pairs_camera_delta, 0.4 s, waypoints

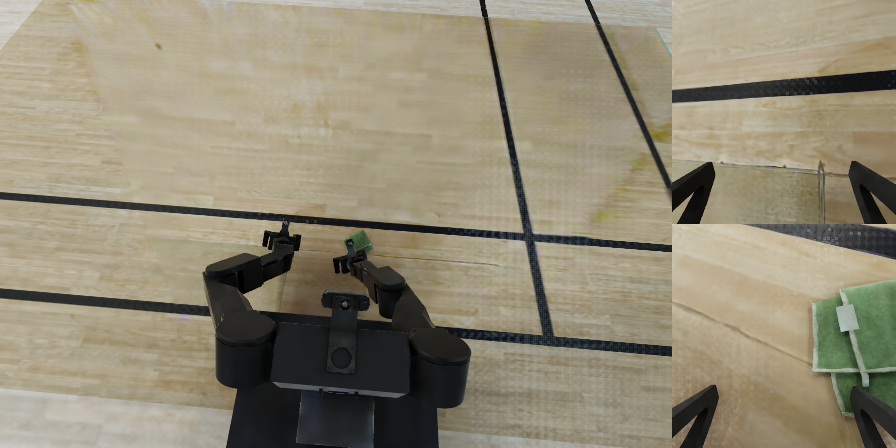R 40 147 1557, -34 -17 92, 92 -24 30, 99. L -225 46 1478, -19 -33 92, 96 13 25, 99. Camera 1459, 1 -48 -88

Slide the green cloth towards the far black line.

R: position x=-6 y=+3 z=-2 rotation rx=-0.1 ry=-0.5 rz=+0.9 grip=+1 | L: position x=+0 y=+0 z=+0 rotation rx=+0.2 ry=+0.0 rz=+0.0 grip=+1
